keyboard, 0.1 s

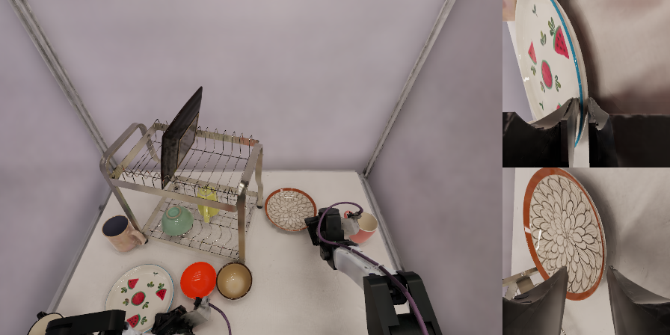R 210 799 476, 11 63 77, 35 70 -62, 37. L -270 860 201, -36 49 80, 49 82 -28, 8. Camera 877, 0 72 69, 100 0 0

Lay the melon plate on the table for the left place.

R> x1 L> x8
